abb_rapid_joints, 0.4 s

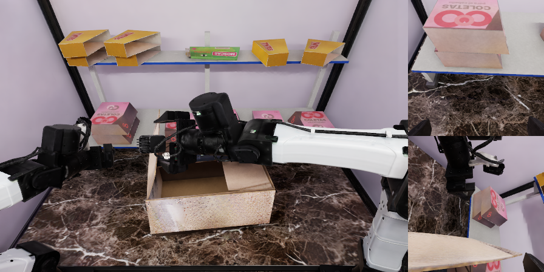R joints 72 103 92 -9 3 -55, 225 114 297, 41 84 -36, 63 2 78, 91. L joints -21 53 36 -17 -18 -15, 306 339 181, 84 1 -54, 4 -100 4, 91. Camera -173 0 653, 76 1 -65, 0 -100 -1
T_ROB_R: MoveAbsJ [71.5,103.1,91.5,-9.3,2.9,-55.4], vmax, fine, tool0;
T_ROB_R: g_MoveTo 90.8;
T_ROB_L: MoveAbsJ [-21.0,53.1,36.2,-17.1,-18.3,-14.5], vmax, fine, tool0;
T_ROB_L: g_MoveTo 90.8;

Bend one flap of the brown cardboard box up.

T_ROB_R: MoveAbsJ [76.7,117.3,111.4,-15.6,10.3,-55.4], vmax, fine, tool0;
